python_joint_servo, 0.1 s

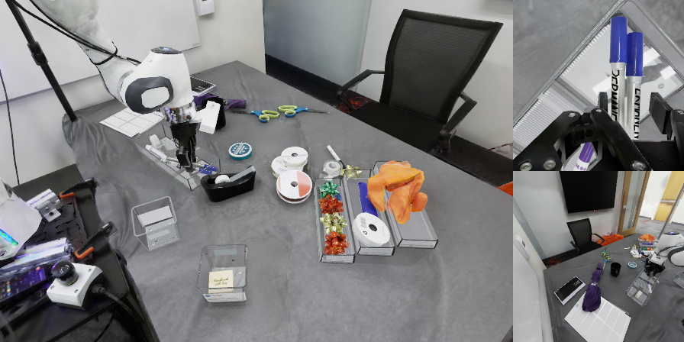R joints -15 24 10 -138 -13 160 -138, 474 -20 46, -4 1 -100, -61 -80 2, 47. Camera 267 -737 620, 40 64 -66, 82 -57 -7
arm.servo_j([-0.257, 0.426, 0.178, -2.411, -0.222, 2.788, -2.403])
arm.gripper.move(0.047)

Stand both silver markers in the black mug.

arm.servo_j([-0.250, 0.451, 0.168, -2.412, -0.234, 2.831, -2.395])
arm.gripper.move(0.046)
